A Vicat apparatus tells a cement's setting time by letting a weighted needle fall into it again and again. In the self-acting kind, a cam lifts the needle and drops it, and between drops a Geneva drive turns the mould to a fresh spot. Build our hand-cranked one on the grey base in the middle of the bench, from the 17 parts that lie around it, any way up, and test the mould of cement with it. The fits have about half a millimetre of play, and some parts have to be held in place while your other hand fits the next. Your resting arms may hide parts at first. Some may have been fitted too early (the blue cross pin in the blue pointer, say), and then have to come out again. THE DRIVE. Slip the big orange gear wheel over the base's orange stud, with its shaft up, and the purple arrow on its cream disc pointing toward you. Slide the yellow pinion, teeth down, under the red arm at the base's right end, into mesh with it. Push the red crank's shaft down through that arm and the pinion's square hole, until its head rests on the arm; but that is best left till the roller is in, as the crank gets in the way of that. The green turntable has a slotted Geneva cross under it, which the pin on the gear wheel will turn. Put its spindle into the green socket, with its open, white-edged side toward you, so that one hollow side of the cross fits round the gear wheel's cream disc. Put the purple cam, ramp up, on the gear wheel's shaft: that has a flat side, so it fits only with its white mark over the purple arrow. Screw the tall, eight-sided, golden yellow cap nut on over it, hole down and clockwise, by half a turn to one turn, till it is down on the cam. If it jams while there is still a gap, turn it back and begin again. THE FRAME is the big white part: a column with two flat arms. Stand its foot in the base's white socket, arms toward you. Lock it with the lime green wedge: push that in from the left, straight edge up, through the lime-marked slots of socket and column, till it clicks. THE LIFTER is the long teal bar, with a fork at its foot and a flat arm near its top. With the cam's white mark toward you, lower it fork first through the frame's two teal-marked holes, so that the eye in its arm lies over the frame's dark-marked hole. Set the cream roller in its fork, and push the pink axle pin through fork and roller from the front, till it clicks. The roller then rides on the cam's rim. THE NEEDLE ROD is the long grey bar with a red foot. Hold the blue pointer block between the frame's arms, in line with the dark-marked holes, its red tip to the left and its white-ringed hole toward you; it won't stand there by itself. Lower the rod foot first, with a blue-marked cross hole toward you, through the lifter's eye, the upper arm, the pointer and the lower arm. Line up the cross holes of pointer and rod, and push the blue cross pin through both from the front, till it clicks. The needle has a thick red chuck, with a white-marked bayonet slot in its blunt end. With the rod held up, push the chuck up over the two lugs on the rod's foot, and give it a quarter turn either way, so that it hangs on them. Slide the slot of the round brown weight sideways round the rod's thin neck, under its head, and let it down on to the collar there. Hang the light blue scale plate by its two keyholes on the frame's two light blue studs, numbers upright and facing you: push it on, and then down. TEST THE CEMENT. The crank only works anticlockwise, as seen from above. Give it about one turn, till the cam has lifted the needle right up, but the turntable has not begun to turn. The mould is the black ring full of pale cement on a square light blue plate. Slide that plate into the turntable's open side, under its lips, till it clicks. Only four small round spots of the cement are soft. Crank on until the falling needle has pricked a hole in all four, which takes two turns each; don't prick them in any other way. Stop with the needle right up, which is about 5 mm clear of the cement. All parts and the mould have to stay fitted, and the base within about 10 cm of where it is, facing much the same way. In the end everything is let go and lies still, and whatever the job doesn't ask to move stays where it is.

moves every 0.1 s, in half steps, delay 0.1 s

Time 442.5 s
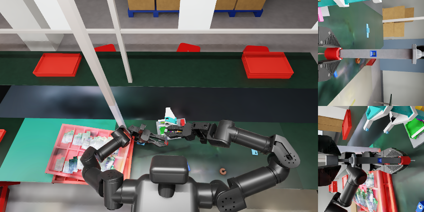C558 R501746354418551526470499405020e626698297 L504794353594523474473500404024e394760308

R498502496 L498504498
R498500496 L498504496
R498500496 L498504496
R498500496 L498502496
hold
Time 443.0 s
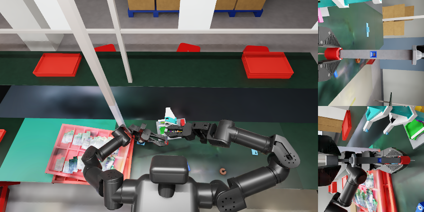C558 R502746355418551526469500405020e626698297 L504794354593522472472500404024e396760309

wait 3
L500504500
L500508500502502502490
L502512500502504502490
L502510502
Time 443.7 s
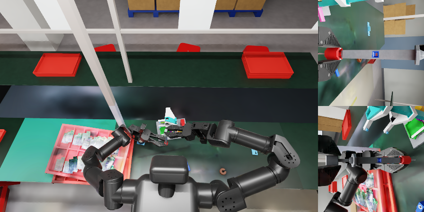C558 R501746354418551526470499405020e626698298 L504795354593524471470500404024e396760310

L502506502
hold
hold
hold
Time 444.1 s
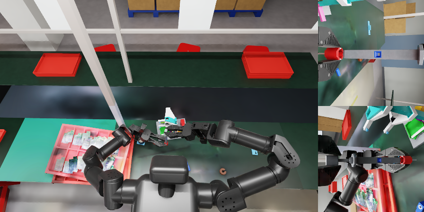C558 R501746354418551526470500405020e626698298 L504796354593524471470501405024e397761310

R500486500
R500470500
R498456504502502502490
R501452510502504500490
R504452530502520500490 L502512500
